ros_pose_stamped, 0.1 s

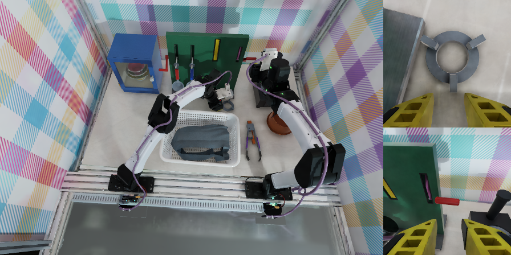R 454 -214 311, 94 15 -30, 16 -99 0, 28. L 438 -89 29, 13 -47 -87, -96 -27 1, 33. Camera -182 30 944, 46 2 -89, 5 -100 0
right_pose: {position: {x: 0.4539, y: -0.2140, z: 0.3112}, orientation: {x: -0.803, y: -0.063, z: -0.591, w: 0.045}}
right_gripper: {position: 0.0276}
left_pose: {position: {x: 0.4379, y: -0.0888, z: 0.0286}, orientation: {x: 0.772, y: -0.584, z: 0.198, w: 0.154}}
left_gripper: {position: 0.0332}

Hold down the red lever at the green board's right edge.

right_pose: {position: {x: 0.4539, y: -0.2140, z: 0.3112}, orientation: {x: -0.803, y: -0.064, z: -0.591, w: 0.046}}
right_gripper: {position: 0.0283}
left_pose: {position: {x: 0.4395, y: -0.0995, z: 0.0261}, orientation: {x: 0.771, y: -0.584, z: 0.205, w: 0.153}}
left_gripper: {position: 0.0344}
